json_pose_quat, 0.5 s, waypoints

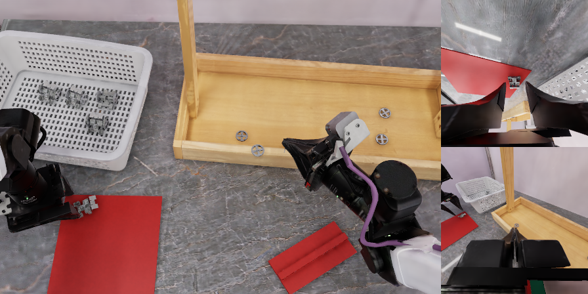R 353 -109 160, 74 68 -1, 68 -74 0, 0. L 276 292 40, -2 0 -100, 92 38 -1, 45. Camera -23 -3 841, 47 2 -88, 3 -100 0
{"right": {"position": [0.353, -0.109, 0.160], "rotation": [0.254, -0.663, -0.258, -0.655], "gripper": 0.000}, "left": {"position": [0.276, 0.292, 0.040], "rotation": [0.008, -0.555, -0.832, 0.003], "gripper": 0.045}}

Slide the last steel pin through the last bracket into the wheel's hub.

{"right": {"rotation": [0.254, -0.663, -0.259, -0.654]}, "left": {"position": [0.275, 0.287, 0.017], "rotation": [0.007, -0.559, -0.829, 0.008], "gripper": 0.046}}
